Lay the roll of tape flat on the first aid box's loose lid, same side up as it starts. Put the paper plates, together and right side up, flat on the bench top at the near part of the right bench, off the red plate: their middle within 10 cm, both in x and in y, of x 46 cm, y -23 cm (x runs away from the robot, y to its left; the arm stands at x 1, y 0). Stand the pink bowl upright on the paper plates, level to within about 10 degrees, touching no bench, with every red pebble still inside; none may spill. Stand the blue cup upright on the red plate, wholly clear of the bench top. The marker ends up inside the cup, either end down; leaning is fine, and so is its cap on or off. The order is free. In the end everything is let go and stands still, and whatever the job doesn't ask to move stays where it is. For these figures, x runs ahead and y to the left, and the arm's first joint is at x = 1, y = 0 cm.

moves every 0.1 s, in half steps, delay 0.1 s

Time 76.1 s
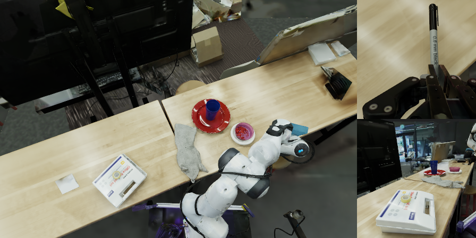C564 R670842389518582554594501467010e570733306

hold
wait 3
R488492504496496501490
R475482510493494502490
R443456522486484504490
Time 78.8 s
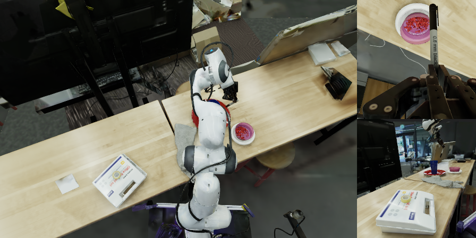C564 R581782420553580472551496586010e535733320

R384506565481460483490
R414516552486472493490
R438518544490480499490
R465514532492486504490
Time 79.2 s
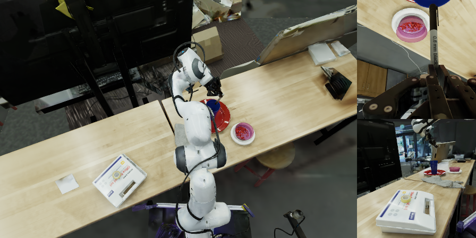C564 R565782426564573476540496592010e528736324

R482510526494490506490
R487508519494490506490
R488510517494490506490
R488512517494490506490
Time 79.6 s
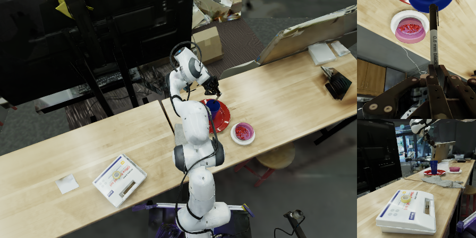C564 R564782427564573476540496592010e527738326

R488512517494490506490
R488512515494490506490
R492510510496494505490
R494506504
